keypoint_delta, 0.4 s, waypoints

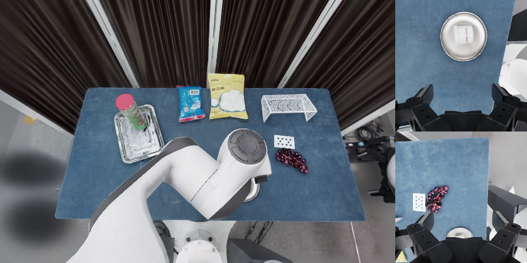R 426 543 100, 0 100 -1, -3 -1 -100, 85. L 77 671 113, 0 100 0, 11 0 -99, 85. Camera 857, -2 93 38, 100 2 0

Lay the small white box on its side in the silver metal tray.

R504502502500501497501499497 L557536504504498499495500498
